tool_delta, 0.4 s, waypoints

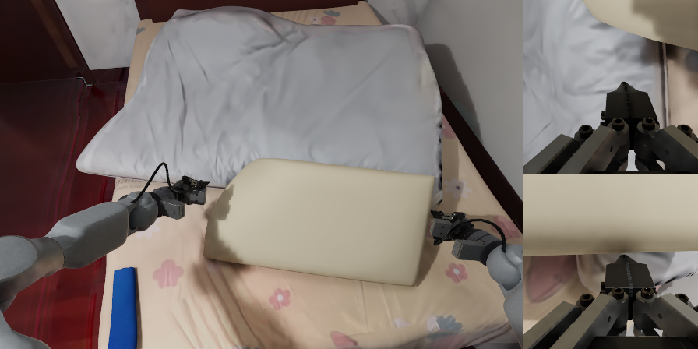R 549 902 502, -13 57 81, 9 -81 58, 0. L -174 906 613, 49 54 68, -9 81 -58, 0. Camera 1102, 1 81 58, 100 -1 0

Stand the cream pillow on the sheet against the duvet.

R480515507498499504500 L526462558500509504500
